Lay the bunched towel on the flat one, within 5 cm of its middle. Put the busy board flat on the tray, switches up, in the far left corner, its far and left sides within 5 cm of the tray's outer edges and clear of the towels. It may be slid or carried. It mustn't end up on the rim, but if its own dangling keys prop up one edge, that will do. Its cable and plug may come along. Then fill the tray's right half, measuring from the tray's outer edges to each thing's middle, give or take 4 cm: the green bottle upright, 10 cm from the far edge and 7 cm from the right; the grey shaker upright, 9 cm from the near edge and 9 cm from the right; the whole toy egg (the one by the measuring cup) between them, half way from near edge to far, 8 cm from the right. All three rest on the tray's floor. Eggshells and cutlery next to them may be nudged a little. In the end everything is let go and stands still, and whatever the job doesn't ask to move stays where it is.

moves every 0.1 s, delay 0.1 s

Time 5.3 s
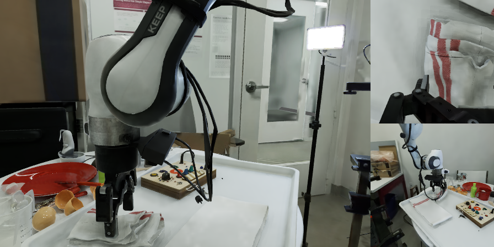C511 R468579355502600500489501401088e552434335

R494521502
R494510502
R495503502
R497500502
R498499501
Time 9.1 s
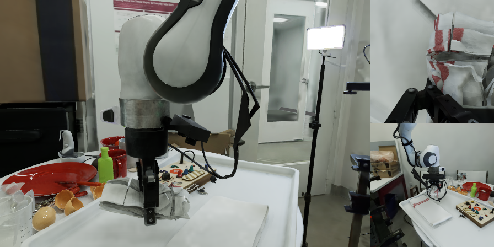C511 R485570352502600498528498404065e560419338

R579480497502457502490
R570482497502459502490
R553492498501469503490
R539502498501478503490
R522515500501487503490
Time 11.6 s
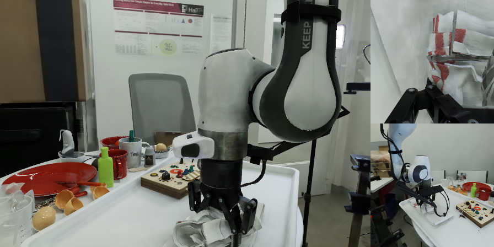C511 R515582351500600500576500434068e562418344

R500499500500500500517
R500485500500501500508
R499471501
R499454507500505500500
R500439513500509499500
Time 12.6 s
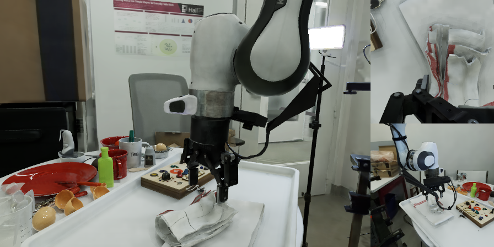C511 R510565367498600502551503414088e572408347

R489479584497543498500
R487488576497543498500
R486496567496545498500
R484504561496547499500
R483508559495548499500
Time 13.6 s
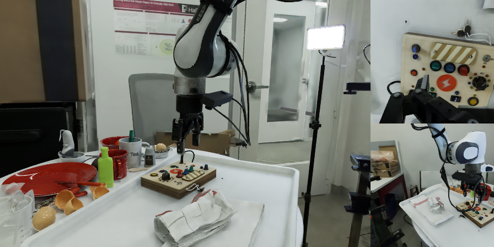C511 R502560423500600504447504415088e569419360

R493503504495509500500
R496500497495505500500
R498498494495503500500
R500497493495502500500
R500496493495502500500
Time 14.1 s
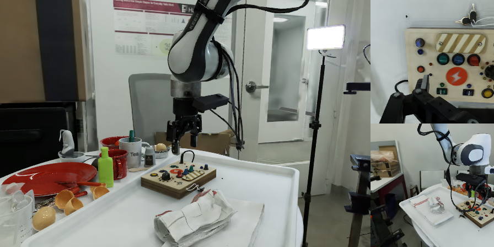C511 R500562427500600504440503420088e567424361

R500496494495501500500
R500497496497500500500
R501498497
R501499499
R502499499
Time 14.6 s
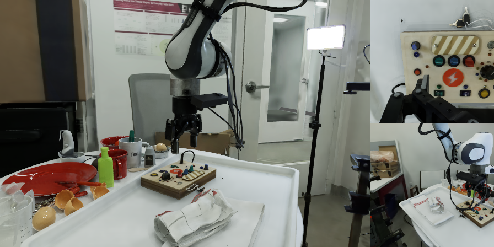C511 R499562425500600501438501422088e567424361

R502499499
R501499499
R501499499
R501499498
R501499498
R501499499
R501498499
R501498499
R502498490500495500500
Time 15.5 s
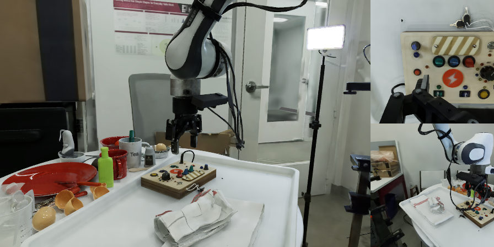C511 R500562425500600500438500421088e567424361

R503497481500490500500
R504495462500478500500
R506493448501469500500
R508491435502461500500
R510490427503456501500
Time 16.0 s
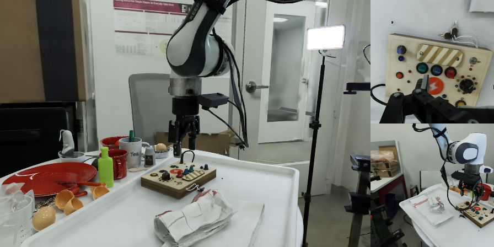C511 R500561414500600497457497410088e569419359

R512489423504453501500
R514488422504452501500
R514488423504452502500
R513487424503452502500
R512488432503456502500
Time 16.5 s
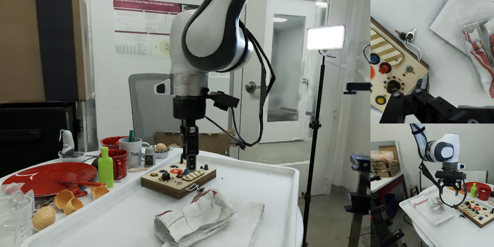C511 R502559383502600497514497401088e573409351

R511489439503459502500
R507491457503469503500
R504493472503477503500
R501495488503487503500
R499497499503493502500
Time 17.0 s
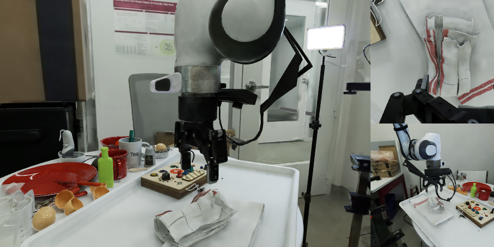C511 R506556362502600497554497416088e576403345

R497499503503496502500
R496500504503498502500
R495500504503498502500
R495500504503498503500
R496500504502499502500
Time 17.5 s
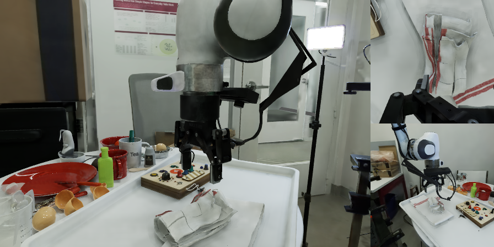C511 R506555361502600498558498418088e577402345

R498500503
R499500502
hold
hold
hold
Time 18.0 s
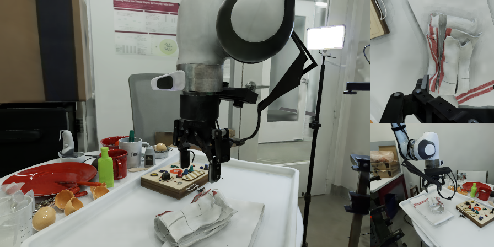C511 R506555362500600500559500419087e577402344

hold
hold
hold
R498511502
R497521504500498500500
R497535505
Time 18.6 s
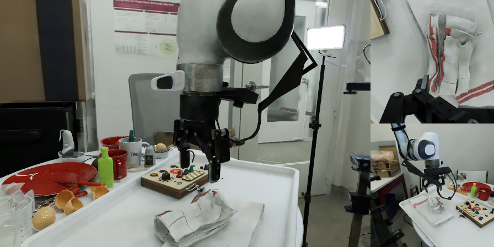C511 R506555362500600500558500419087e576402345

R496547504
R495554503
R493556502
R491551502
R491545502
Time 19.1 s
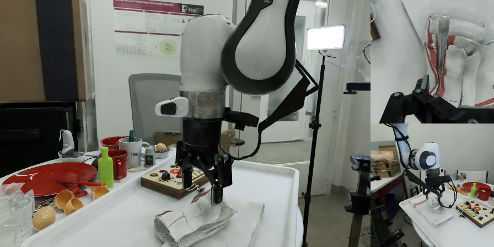C511 R507569363500600500559500420087e570410347

R490538503
R491534503
R492525503
R493518502
R493512502
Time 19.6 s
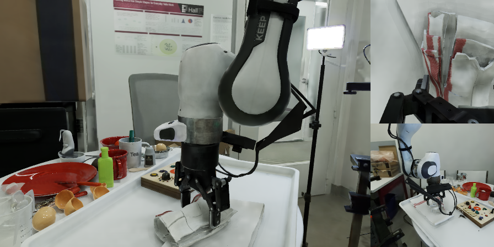C511 R507579363501600500560499420087e564418349

R493508502
R495506501
R497505501
R499503500
hold
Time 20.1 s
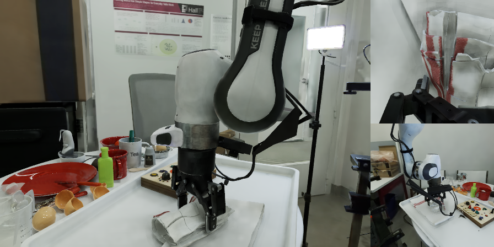C511 R505582364500600500560500420087e562421349

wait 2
R501498500
R501498500
R501498500
R501498500
R501498500
R501498500
R501498500
R501498500500500500460
R501498500500500500460
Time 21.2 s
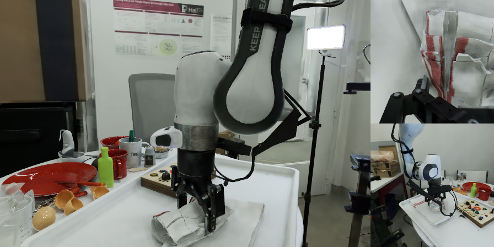C511 R505582364500600500560500420086e562421349

R501498500500500500460
R501498500500500500460
R501498499500500500460
R502498499500500500460
R502487499500500500460
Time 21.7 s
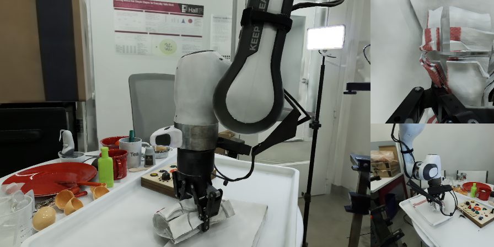C511 R504582364500600500560500420053e562421349

R502476499500500500460
R506470494500496500460
R511468489500493499490
R520477478499485498490
R527486470499479498490
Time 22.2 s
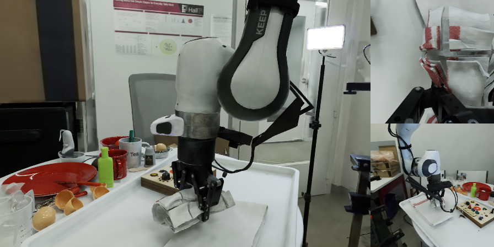C511 R505575363499600501562502422053e565416348

R529495469499476498490
R526501471499476499490
R517509479499483500490
R510516487499489501490
R503521494499494501490
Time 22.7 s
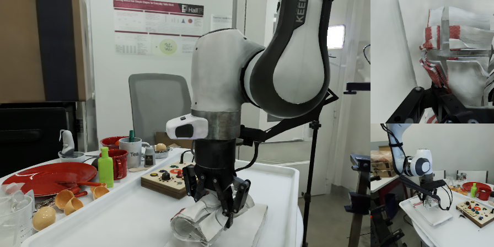C511 R514575353501600500579499438053e567412346

R499526499500496501490
R497523501500497501490
R495518502500497502490
R493513502500497502490
R492509503
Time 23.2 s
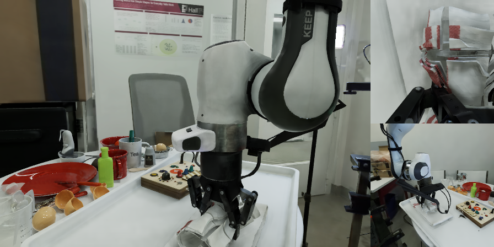C511 R516579352502600500580499440053e565415345

R492507503
R492507502
R494507502
R496506501
R498504500
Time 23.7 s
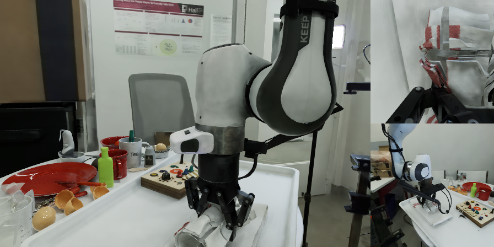C511 R514580352500600500581500442052e564417346

R499502500
hold
hold
hold
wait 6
R501501499499501500535
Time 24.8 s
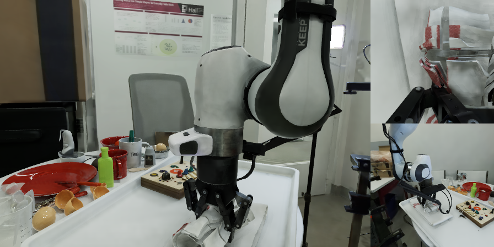C511 R514581353500600500582500442052e563417346

R501500499499501500535
R501500499499501500535
R500499500500501500528
R498497501500501500519
R498496501500500500510
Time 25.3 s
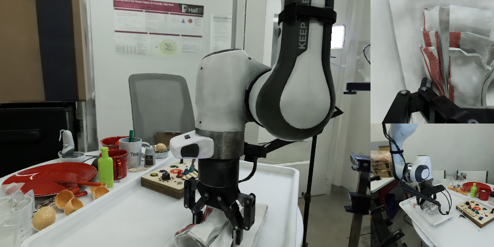C511 R514582352501600500581500442082e563418346

R498487500
R500478500
R501466499
R503456499
R508445499
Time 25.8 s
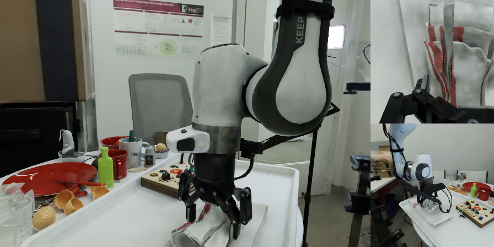C511 R512579353498600500581501442088e565416346

R511437499
R514438498
R516441498
R517457498
R517473498
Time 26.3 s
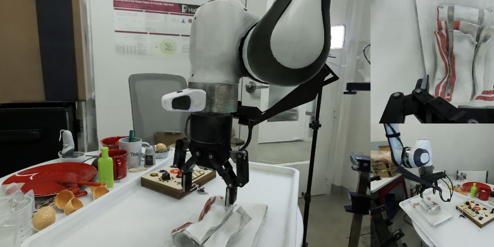C511 R510561353498600500581502441088e574404345

R517485497
R515492497
R513494497
R512494498
R509493499
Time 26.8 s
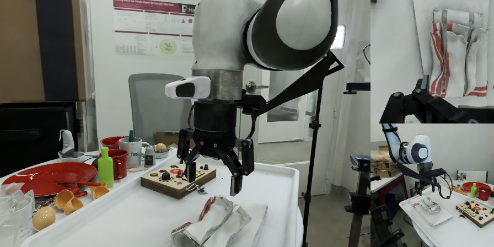C511 R512558353499600500581501442088e578401344

R506494500
R503495500
R501498500
hold
hold
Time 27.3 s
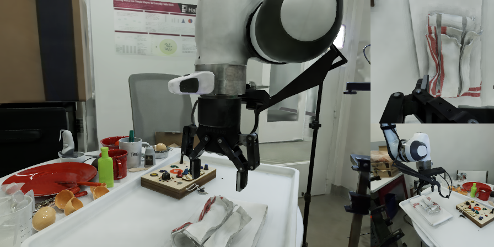C511 R514556352501600500582500442088e580399343

R499502500
R499502500
R499502500
R499502500
R499502500
R499502500
R499502500
R497502509500506501500
R495502519500512501500
R491502538500524501500
R487502555500534500500
R483504568501542500500
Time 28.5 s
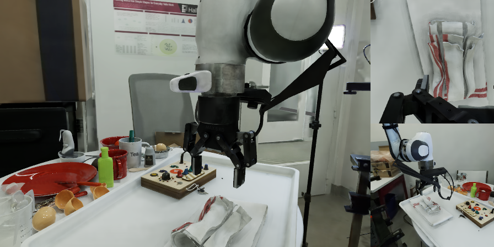C511 R514555358500600499573500432088e580399345

R481506575501546499500
R480509576500548499500
R479511576500549499500
R478512576500550499500
R478514576500550499500
